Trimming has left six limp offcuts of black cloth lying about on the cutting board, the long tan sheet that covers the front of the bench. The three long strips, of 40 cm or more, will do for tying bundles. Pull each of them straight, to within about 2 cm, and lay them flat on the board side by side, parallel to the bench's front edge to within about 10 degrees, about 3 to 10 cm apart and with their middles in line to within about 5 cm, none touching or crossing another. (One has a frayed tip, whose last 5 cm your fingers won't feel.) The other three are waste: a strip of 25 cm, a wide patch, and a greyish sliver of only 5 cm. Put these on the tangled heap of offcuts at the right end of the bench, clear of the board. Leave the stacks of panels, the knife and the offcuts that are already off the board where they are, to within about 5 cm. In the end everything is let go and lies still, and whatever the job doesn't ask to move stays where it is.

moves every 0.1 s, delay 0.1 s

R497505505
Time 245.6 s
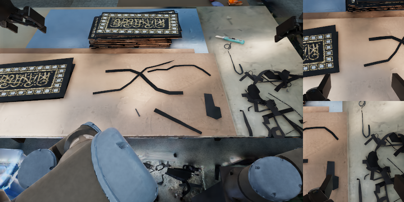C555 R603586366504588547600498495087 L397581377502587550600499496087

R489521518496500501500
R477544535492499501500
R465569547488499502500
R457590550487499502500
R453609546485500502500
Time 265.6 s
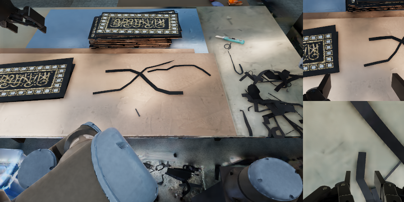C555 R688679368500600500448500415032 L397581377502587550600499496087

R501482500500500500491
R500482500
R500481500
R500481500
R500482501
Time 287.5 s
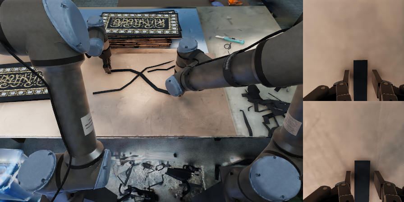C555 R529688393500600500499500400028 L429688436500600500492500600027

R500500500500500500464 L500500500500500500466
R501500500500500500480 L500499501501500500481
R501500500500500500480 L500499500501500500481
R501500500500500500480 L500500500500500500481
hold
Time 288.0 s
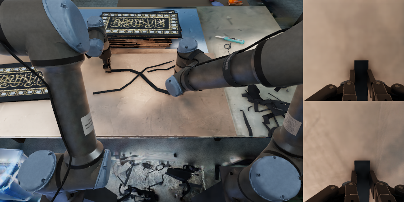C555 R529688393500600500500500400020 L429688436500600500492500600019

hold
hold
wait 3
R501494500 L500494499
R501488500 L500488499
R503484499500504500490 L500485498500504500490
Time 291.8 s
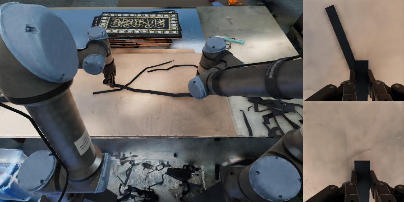C555 R553680382500600500484500401020 L440680400500600500516500599019

R509499496500497501490 L507499485500497500490
R509499497501497501490 L507499485500497500490
R508499497501497501490 L506498485501497500490
R508499497 L507498486
R508499497500498500490 L506499486500497500490
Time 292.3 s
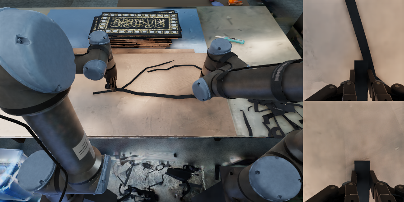C555 R557680380500600500488500401020 L443680393500600500512500599019

R508499497500498500490 L507499486500497500490
R507499497500497500490 L506499486500497500490
R508499496 L506499486501498500490
R507499497500498500490 L505499487500498500490
R507499497500498500490 L505499488500498500490
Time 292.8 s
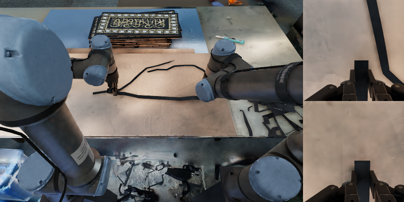C555 R561680378500600500493500400020 L446680386500600500507500600019

R505500498 L505499490500498500490
R505500498501498500490 L505499491
R504499498 L504499492501498500490
R504499498501498500490 L504499493
R504499499 L503499493
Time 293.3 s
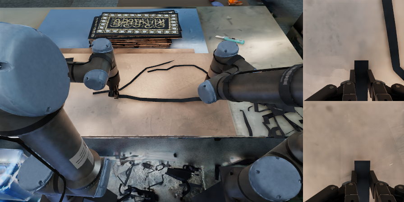C555 R563680377500600500495500400020 L447680382500600500505500600019

R504499499 L503499494500499500490
R503498500500499501490 L502499494
R502499499 L502499496
R502500499 L502500496500499500490
R502501499 L502501497
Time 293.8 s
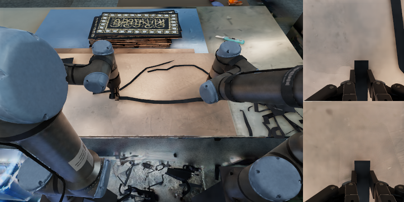C555 R564680376500600500497500400020 L448680380500600500503500600019

R502501500 L502501497
R502501500 L502501497
R502501500 L501501497
R502501499 L501501498
R502501499500499500490 L501500499500499500490
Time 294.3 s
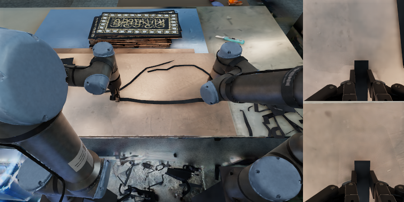C555 R565681376500600500497500400020 L449681378500600500503500600019

R502501499 L501500498
R501501500 L501501498
R501502500 L501502498
R500502501 L501502500
R501503500 L500502500
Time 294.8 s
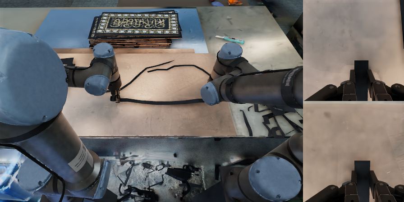C555 R565682375500600500498500400020 L449682378500600500502500600019

R500502501 L500502500
R500503500 L500503500
R500502501 L500503500
hold
hold
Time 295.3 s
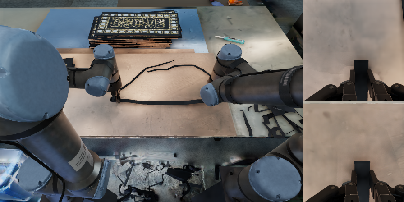C555 R566683375500600500498500400020 L449683378500600500502500600019

hold
hold
R500500501500500500516 L500500500501500500517
R500500500500500500516 L500500500501500500517
R500497500500500500516 L500497500500500500517
R500494500500500500509 L500493501500500500508
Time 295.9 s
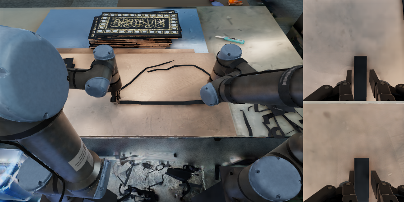C555 R566683376500600500498500400037 L449683378500600500502500600036

R500492500 L500491501
R500491500 L500491501
R500494500 L500494501
R500497500 L500497501
hold
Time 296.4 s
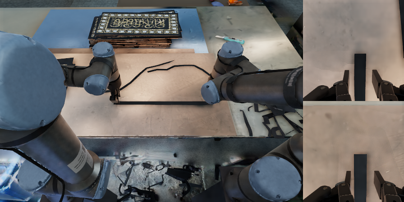C555 R566680376500600500498500400036 L449680378500600500502500600036

hold
R499499506500503500500
R499498523500511500500
R499498546500521500500
R502500566500531500500
R507503579500537500500
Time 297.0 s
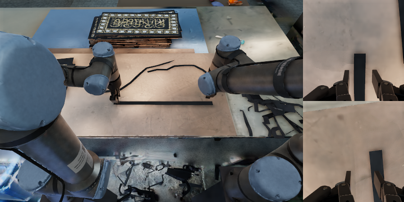C555 R566679394500600500470500405036 L449680378500600500502500600036

R514508585500540500500
R520513583499539500500
R523516574499535500500
R521515557499528500500
R515511536500518500500
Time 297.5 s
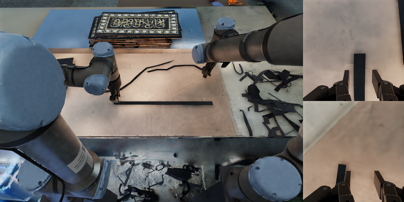C555 R574684426500600500426500433036 L449680378500600500502500600036

R507506515500508500500
R502503503
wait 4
L502499505
L508497518500497500500
L516495537500495500500
